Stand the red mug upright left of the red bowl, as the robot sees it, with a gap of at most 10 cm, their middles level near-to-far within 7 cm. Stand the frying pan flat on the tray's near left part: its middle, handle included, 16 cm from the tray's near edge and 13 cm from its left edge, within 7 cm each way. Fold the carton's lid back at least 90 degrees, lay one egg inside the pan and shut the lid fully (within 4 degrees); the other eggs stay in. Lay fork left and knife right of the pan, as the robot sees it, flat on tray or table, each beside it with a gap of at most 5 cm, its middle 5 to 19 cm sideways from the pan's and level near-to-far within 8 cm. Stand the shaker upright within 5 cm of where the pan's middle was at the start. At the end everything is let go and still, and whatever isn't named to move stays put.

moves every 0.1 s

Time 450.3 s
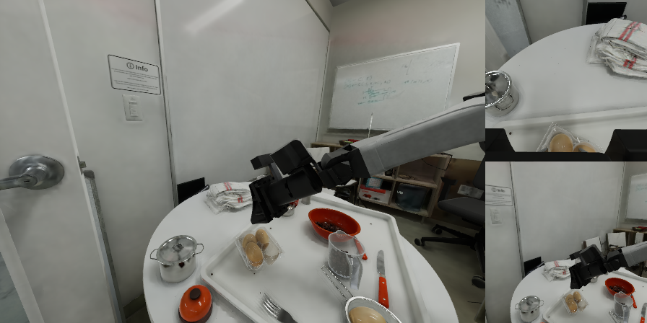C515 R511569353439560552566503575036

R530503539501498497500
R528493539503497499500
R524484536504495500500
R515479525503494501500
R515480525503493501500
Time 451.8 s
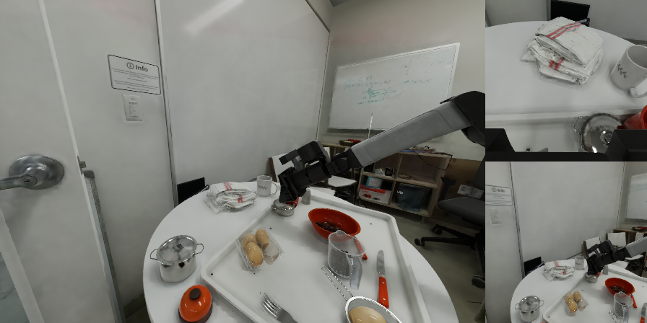C515 R538573393441558556563490577036

R518486526504494500500
R518487528504494500500
R518488529504494500500
R517488531505494500500
R514488529504494501500
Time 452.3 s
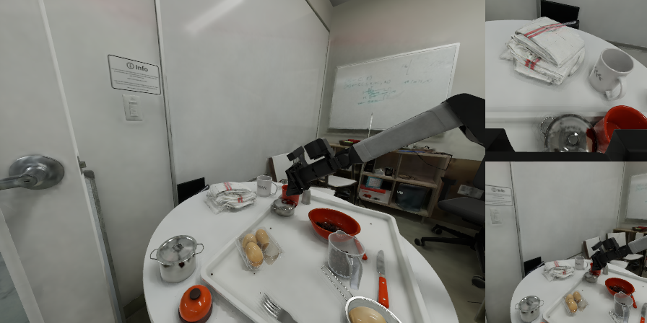C515 R548571406441557557561486578036

R512492526503495500500
R510499520502495500500
R508505515500495499500
R509512511499495498500
R508514510498495498500
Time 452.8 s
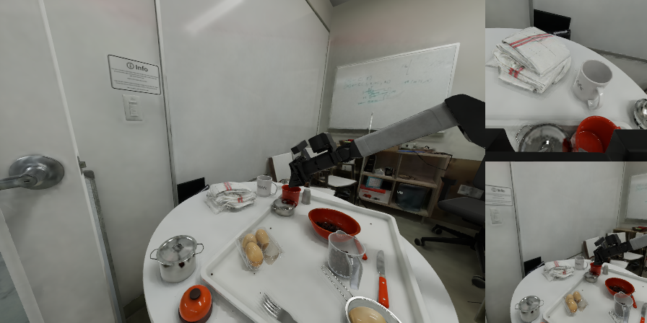C515 R552566414439554559560483578036

R508514508498496498500
R507512507498496499500
R506511506499497499500
R506511507499497499500
R506511507498497499500
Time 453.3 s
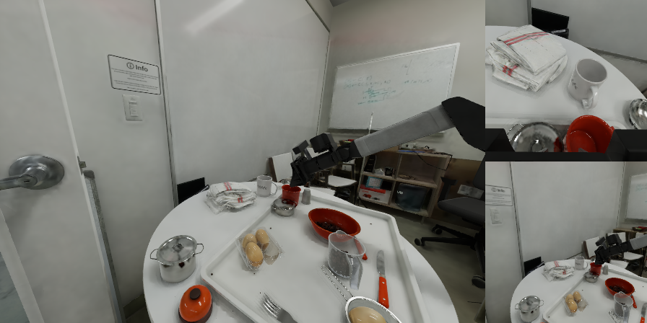C515 R554567417439554559559482578036

R505512505498497499500
R504512503498497499500
R502512501498497499500
R501512500498497499500
R501511500498497499500
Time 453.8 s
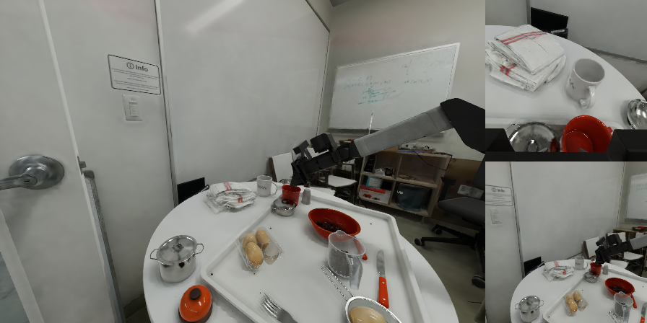C515 R554567418439554558559482579036

R501511500498497499500
R502510500
R502507500
R501502500
hold
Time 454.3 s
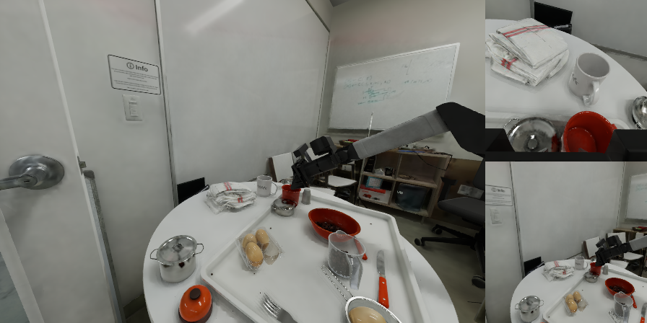C515 R555570418438555556557483580036

R499498500
R499498500
R499498500
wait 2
R494504505
R489510509
R487519511
R489526508
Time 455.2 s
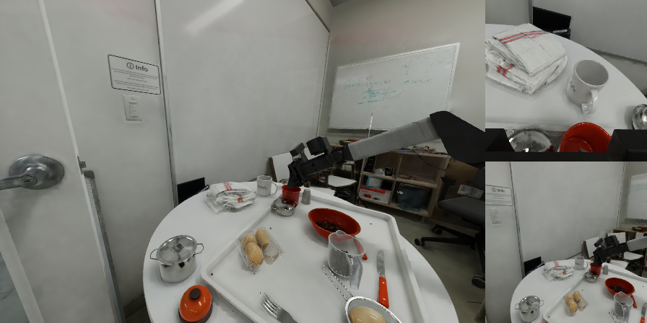C515 R552571422437554556557482580036

R493525504
R495521502
R495515502
R495512502
R496512501
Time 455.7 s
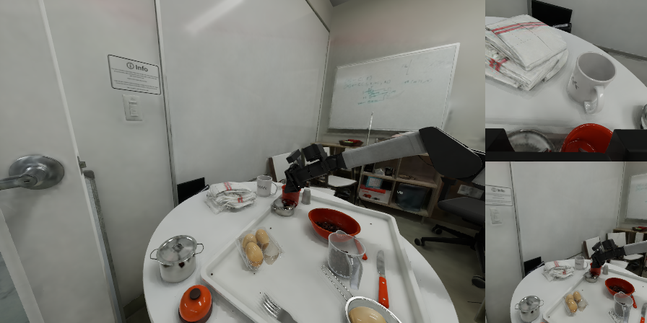C515 R550578425437554556557483580036

R498513500
R498514499
R499515499
R498515500
R499512499
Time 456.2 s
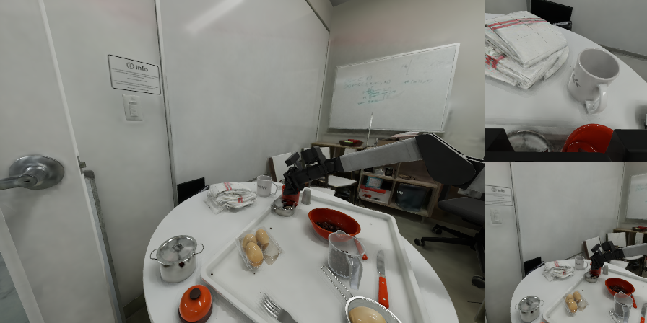C515 R549581425438554556557483580036

R499509498
R500506498
R500505498
R500505498
R500505498
R500505498
R500505498
R500505498
R500504498
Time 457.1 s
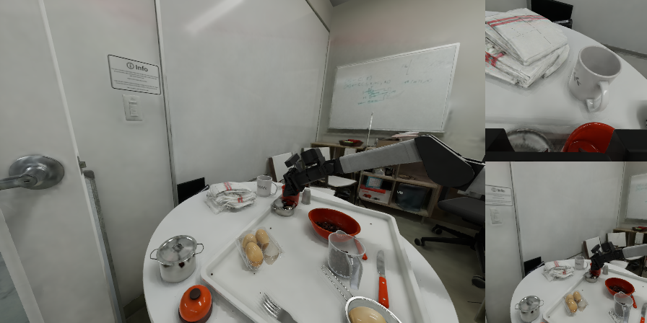C515 R549582425438555556557483580036

R500503499
R500502499
hold
hold
hold
hold
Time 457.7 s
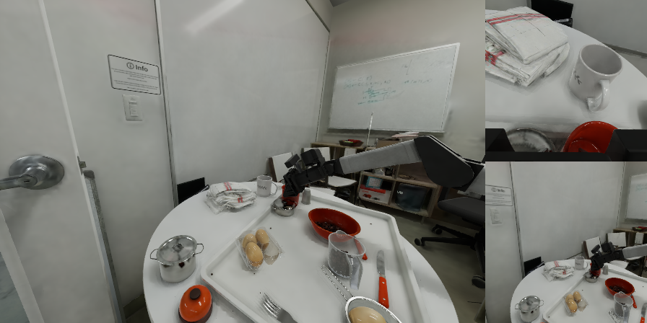C515 R550583425438555556557483580036

R500500500500501500464
R500500500500500500464
R501500500500500500479
R501501500499500500491
R500501499499500500491
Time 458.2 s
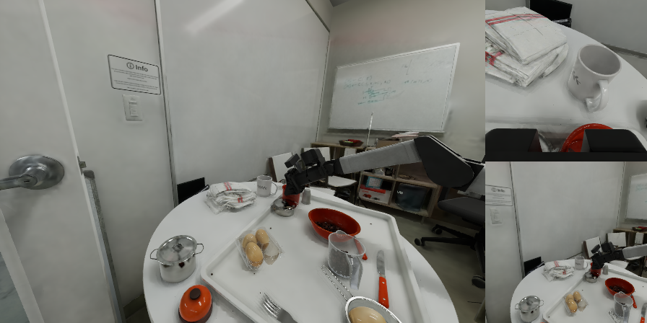C515 R550583426438555556557482580010

R499501499499500500491
R500497500
R500492501500500501491
R500484503502500502491
R499475504503500503491
R499462504504500503491
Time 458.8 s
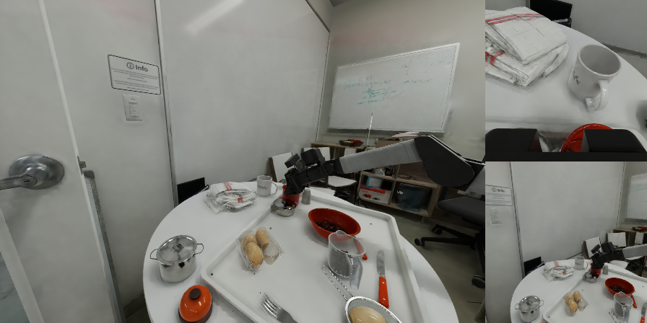C515 R550583425438555556557482580010

R499448504504500504491
R498432505506500505491
R497416507508500507492
R495417509509500508492
R494425510509500508492
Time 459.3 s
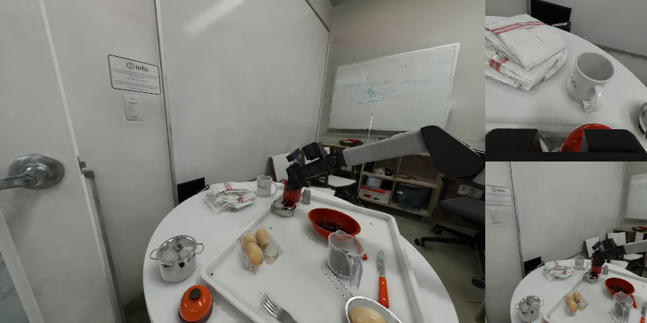C515 R550575425438555556557482580009

R495440509508500507492
R497455506506500505492
R498461506505500504492
R497458506506500505492
R496457507506500505492
